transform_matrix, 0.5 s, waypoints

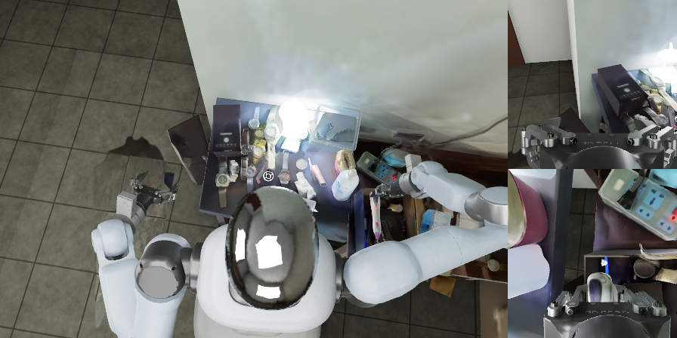R 338 -418 162, 0 27 -96, 2 -96 -27, 35. L 296 334 400, 77 -21 -61, -26 -97 0, 103. Camera -46 21 1590, 31 2 -95, 7 -100 0
right matrix: 1.000 0.024 -0.003 0.338 0.024 -0.961 0.275 -0.418 0.003 -0.275 -0.961 0.162; gripper: 0.035
left matrix: 0.586 -0.261 0.767 0.296 -0.156 -0.965 -0.210 0.334 0.795 0.004 -0.607 0.400; gripper: 0.103

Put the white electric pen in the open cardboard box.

right matrix: 1.000 0.018 -0.009 0.340 0.020 -0.965 0.262 -0.420 -0.004 -0.262 -0.965 0.065; gripper: 0.000
